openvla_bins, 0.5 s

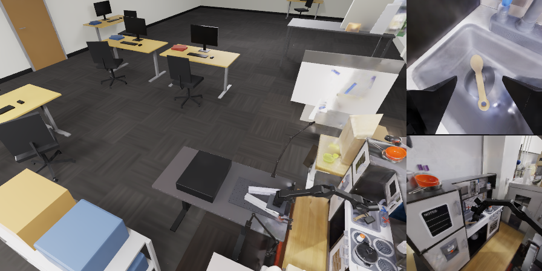R 1204 583 1666, 59 45 67, 24 69 -68, 86. Camera 1508, 0 -77 -64

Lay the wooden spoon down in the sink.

123 124 119 128 131 131 255
